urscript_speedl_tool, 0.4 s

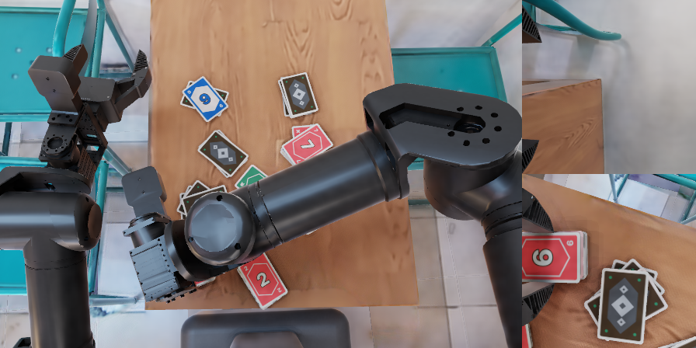R -118 715 23, 0 100 0, 93 0 38, 53. L -249 632 379, 11 29 95, 99 -1 -11, 94. Camera 750, 0 97 24, 100 0 0

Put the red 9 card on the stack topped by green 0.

speedl(in_tool([0.000, 0.000, 0.019, 0.00, 0.00, 0.00]), a=5) # right
rq_move(120) # right
speedl(in_tool([0.000, 0.000, 0.000, 0.00, 0.00, 0.00]), a=5) # left
rq_move(0) # left
